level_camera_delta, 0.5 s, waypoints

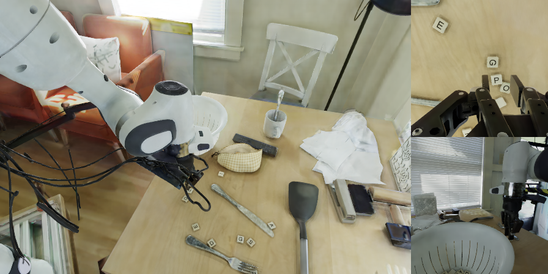R -79 599 412, 0 100 0, -83 0 56, 30. Camera 688, -2 70 72, 100 2 0

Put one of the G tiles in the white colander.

R498576496500500500499
